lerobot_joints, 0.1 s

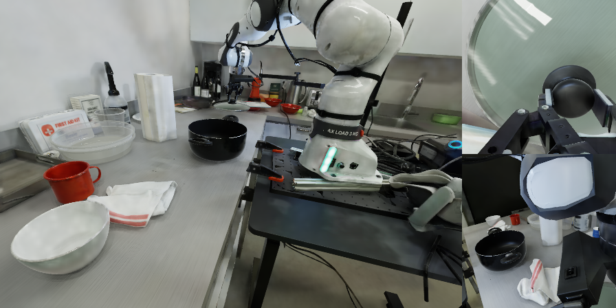R joints -44 57 -19 -69 20 133 -14, 446 -664 124, 9 -13 -99, 78 62 -1, 46. Camera 176 567 355, 18 -88 -45, -97 -23 7
{"j1.pos": -43.8, "j2.pos": 56.8, "j3.pos": -18.6, "j4.pos": -68.7, "j5.pos": 20.0, "j6.pos": 133.3, "j7.pos": -14.3, "grip.pos": 52}

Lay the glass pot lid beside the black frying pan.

{"j1.pos": -45.5, "j2.pos": 65.2, "j3.pos": -17.7, "j4.pos": -58.7, "j5.pos": 20.7, "j6.pos": 132.4, "j7.pos": -11.6, "grip.pos": 7}
